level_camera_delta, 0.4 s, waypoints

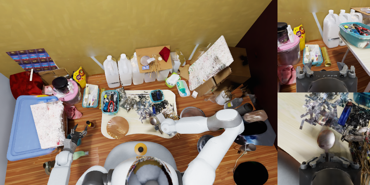R 171 1306 325, -14 96 23, 84 -1 54, 9. L -412 1283 322, 12 50 86, 99 0 -14, 75. Camera 1593, 2 90 43, 100 -2 0

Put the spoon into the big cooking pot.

R501463496499500500491 L500500500500500500501
